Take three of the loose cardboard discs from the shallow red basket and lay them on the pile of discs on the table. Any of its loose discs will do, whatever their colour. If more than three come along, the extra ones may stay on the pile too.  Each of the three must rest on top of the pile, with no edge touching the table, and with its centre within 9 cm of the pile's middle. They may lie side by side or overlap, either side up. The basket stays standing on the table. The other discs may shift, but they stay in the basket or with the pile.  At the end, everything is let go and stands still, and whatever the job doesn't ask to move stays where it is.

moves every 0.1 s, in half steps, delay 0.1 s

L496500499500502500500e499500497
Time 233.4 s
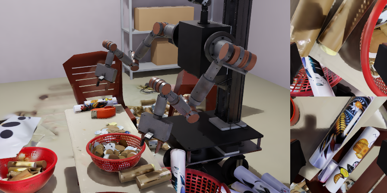C521 R427694803472596491415480549072e482669862 L506697594476597492416484552072e560677644

L484494492497510503500e498500487
L469492491495522507500e500502477
L457490489493532508500e500504464
L448488490490540509500e500504453
L441486493490550511500e500502442
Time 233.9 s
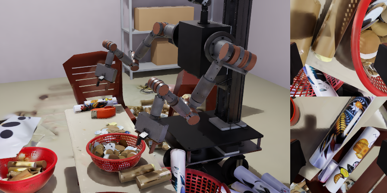C521 R427694803472596491415480549072e482669862 L499697594472596495428482568072e561677638

L437484496490556511500e500500434
L439486499490560511500e501498426
L443488505490566511500e503494420
L450490509490568511500e506490419
L457492514490568511500e507486415
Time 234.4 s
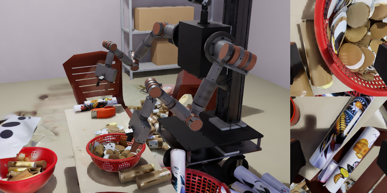C521 R427694803472596491415480549072e482669862 L483695596463592507480484597072e561676621

L466496517492570510500e509482412
L478500520495568507500e509476412
L491500518497564508500e512472413
L500500517499562508500e514470416
L510502514502558507500e514466420
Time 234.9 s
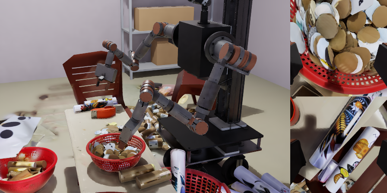C521 R427694803472596491415480549072e482669862 L477695603467590528544488589072e564671599

L515500512504552506500e515464424
L520498509507546505500e514462431
L521496506509540505500e514462437
L523494502509534505500e516464444
L522492497509528505500e515466452
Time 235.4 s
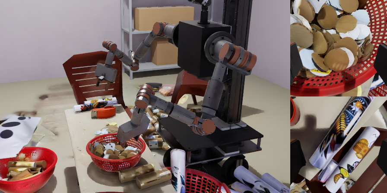C521 R427694803472596491415480549072e482669862 L483696608480586548579486559072e568662581

L518492496509522505500e512470460
L514490497507516505500e510474467
L510492497505510504500e506480477
L504494495501506503500e503488486
L498494495e499494496
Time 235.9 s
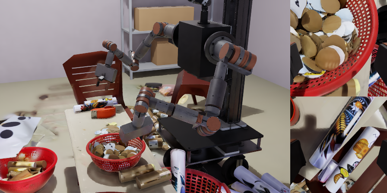C521 R427694803472596491415480549072e482669862 L488695608486581556589485544072e571656572

L495496496
L494496498
L496496499
L497494497
L496496499
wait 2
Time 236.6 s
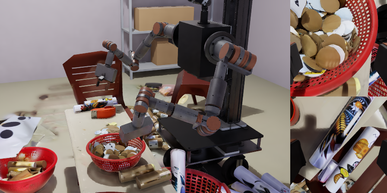C521 R427694803472596491415480549072e482669862 L487694608487582556589485543072e571656572

hold
L490530505502500501500e500508506
L470588512502500505500e497520520
L473602516e496522524
L492554510e497512514
L499512504
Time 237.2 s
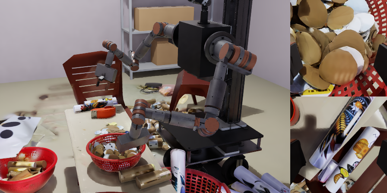C521 R427694803472596491415480549072e482669862 L483709610485581557589487543072e570659575

hold
hold
hold
L500502500500500500487
L502504501500500500487
L502504501500500500494
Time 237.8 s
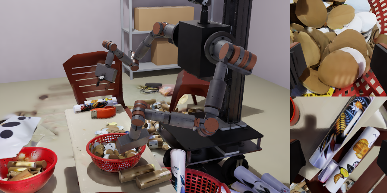C521 R427694803472596491415480549072e482669862 L483710610485581557589487543063e570659575

L500504500
L499506502
L501506503
L502504501
L502504501
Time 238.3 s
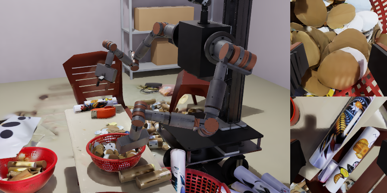C521 R427694803472596491415480549072e482669862 L483710610484581557589487543060e570659576

L501506503
L502506501
L502506501
L499504502
hold
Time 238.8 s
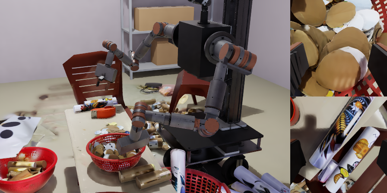C521 R427694803472596491415480549072e482669862 L483712610484581557589487543060e571660576

hold
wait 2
L499506502
L501510504
L500510506
L499508504
